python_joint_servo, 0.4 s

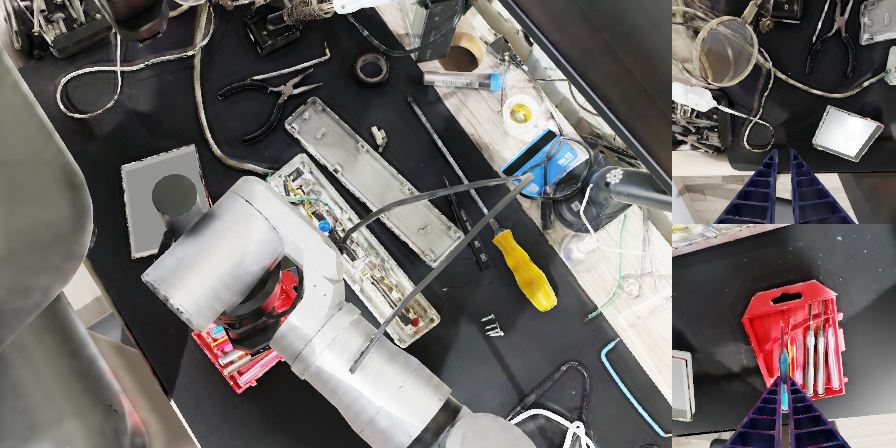R joints -62 -31 81 -122 -56 88 21, 161 -34 43, -1 0 -100, -12 -99 0, 8. L joints -61 91 -66 -135 83 73 27, 237 270 154, 0 0 -100, 1 -100 0, 15. Camera 176 -200 951, 14 21 -97, 82 -57 0
right.servo_j([-1.074, -0.541, 1.408, -2.122, -0.972, 1.544, 0.359])
right.gripper.move(0.008)
left.servo_j([-1.056, 1.589, -1.152, -2.354, 1.448, 1.270, 0.464])
left.gripper.move(0.015)

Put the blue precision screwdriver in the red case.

right.servo_j([-1.078, -0.514, 1.418, -2.100, -0.966, 1.542, 0.350])
right.gripper.move(0.000)
left.gripper.move(0.014)
